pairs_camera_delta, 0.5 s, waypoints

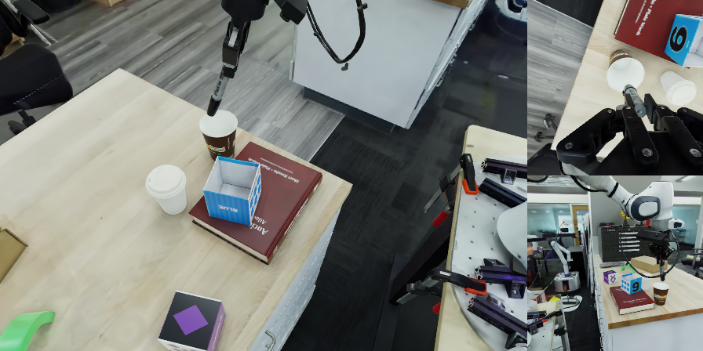R -64 -213 671, -24 63 74, -16 73 -66, 20. Camera 659, 0 -60 -80

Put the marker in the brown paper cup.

position x=+2 y=+39 z=+49 rotation rx=+0.0 ry=-0.1 rz=+0.0 grip=-12
